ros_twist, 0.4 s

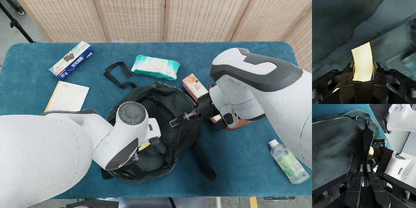R 371 -57 169, -29 72 -63, -47 46 75, 6. L 291 98 42, -10 10 -99, -92 -38 6, 34. Camera 165 -9 841, 37 4 -93, 9 -100 0

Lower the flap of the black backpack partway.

right_twist: {linear: {x: 0.000, y: 0.000, z: 0.000}, angular: {x: 0.00, y: 0.00, z: 0.00}}
right_gripper: {position: 0.000}
left_twist: {linear: {x: 0.000, y: 0.000, z: 0.000}, angular: {x: 0.00, y: 0.01, z: 0.00}}
left_gripper: {position: 0.050}
